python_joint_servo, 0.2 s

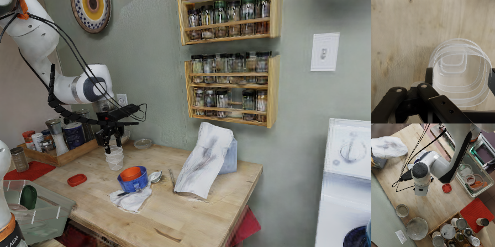R joints 13 7 3 -136 -1 143 -79, 485 141 94, -1 -1 -100, -100 -9 1, 62. Camera -92 -620 496, 78 53 -33, 53 -84 -9
arm.servo_j([0.234, 0.121, 0.053, -2.368, -0.014, 2.500, -1.381])
arm.gripper.move(0.062)

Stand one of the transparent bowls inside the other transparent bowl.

arm.servo_j([0.234, 0.131, 0.053, -2.386, -0.016, 2.531, -1.381])
arm.gripper.move(0.023)
